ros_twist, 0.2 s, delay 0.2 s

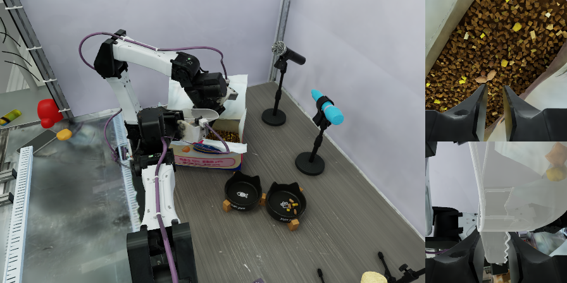R 86 113 312, 47 86 -19, 4 -23 -97, 26. L 239 160 165, 40 6 -91, 19 -98 2, 16. Camera 8 -529 843, 24 65 -72, 94 -34 0

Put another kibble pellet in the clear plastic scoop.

right_twist: {linear: {x: 0.000, y: 0.000, z: 0.000}, angular: {x: 0.00, y: 0.00, z: 0.00}}
right_gripper: {position: 0.000}
left_twist: {linear: {x: 0.001, y: -0.003, z: -0.007}, angular: {x: 0.00, y: 0.00, z: 0.00}}
left_gripper: {position: 0.015}
